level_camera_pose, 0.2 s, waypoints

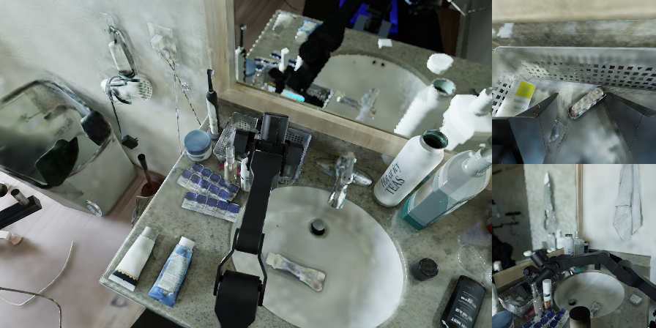R 55 734 514, 1 67 74, 97 16 -16, 58. Camera 755, 0 86 52, 100 0 0
R514683379501567574597516484058

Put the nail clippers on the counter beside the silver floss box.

R513684379499567574598515487051
